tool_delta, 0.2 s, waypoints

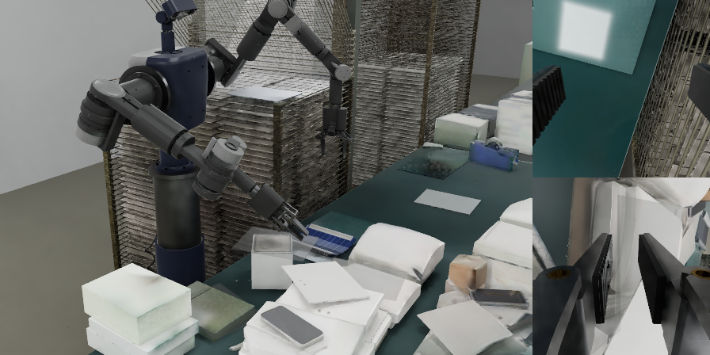R 111 787 1644, 75 64 -19, 60 -77 -24, 18. L 258 691 2124, 0 100 -2, -93 1 36, 75. Camera 951, 0 34 94, 100 0 0

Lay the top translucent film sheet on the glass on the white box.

R496516509511498503501 L500500500500500500500
